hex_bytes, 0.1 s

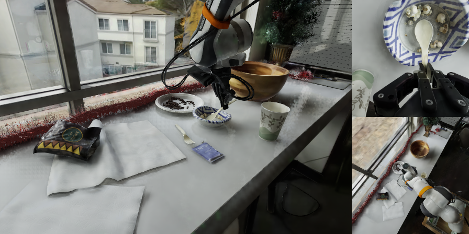R 200 320 747, 26 96 11, -35 -1 94, 10. Camera 384, 2 45 89, 100 -3 0

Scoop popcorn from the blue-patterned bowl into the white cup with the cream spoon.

80C80480C7FD81A80AFFE
